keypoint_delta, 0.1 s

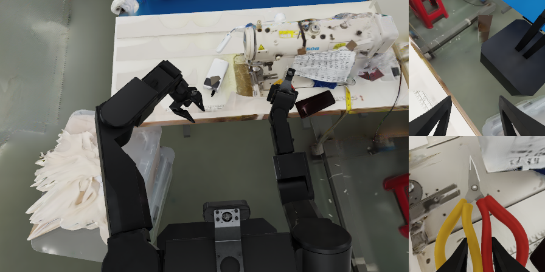R 290 1070 620, 22 73 65, 94 1 -33, 27. L -43 996 485, 57 71 -42, -59 0 -81, 55. Camera 1108, -2 93 37, 100 2 0

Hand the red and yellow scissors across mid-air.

R514486461500493504463492524 L500500500497500496502500503
